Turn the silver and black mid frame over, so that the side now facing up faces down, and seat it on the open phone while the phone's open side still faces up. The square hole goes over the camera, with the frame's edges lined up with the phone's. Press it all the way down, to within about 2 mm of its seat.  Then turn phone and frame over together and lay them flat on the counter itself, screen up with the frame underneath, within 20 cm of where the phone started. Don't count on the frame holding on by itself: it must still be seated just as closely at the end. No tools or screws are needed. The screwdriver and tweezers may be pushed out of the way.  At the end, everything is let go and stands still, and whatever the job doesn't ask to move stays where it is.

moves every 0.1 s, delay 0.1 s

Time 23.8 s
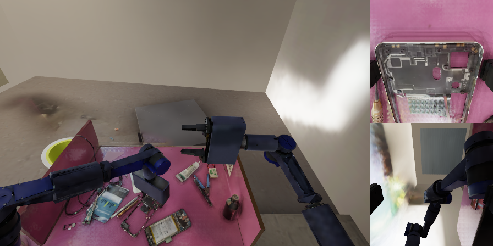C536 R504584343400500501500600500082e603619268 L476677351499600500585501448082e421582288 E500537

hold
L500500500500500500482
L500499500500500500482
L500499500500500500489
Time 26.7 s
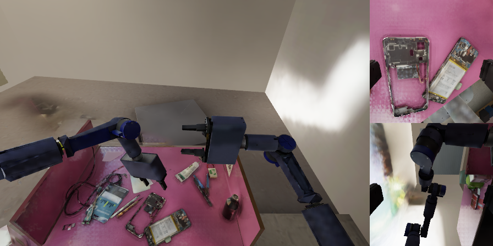C536 R504584343400500501500600500082e603619268 L480654351533594492585467460082e400576292 E500537

L497511497501501506500
L497511497502501507500
L497510497501502506500
L498509497501501505500
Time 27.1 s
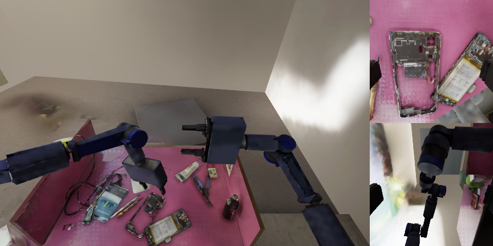C536 R504584343400500501500600500082e603619268 L479658350525597493587475458082e403576292 E500537

L498509498501500505500
L498508498501501505500
L499507498501501504500
L498506498501501503500
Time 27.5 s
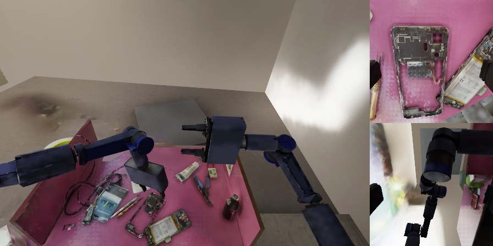C536 R504584343400500501500600500082e603619268 L478662349517598494588482456082e406576292 E500537

L498506498500501503500
L499505499500500503500
L500505499501500503500
L499504499
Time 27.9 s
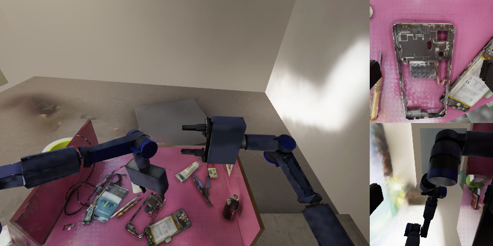C536 R504584343400500501500600500082e603619268 L477663349513599495589486456082e408576292 E500537

L499503499500501502500
L499503499
L500503499501500502500
L499504499
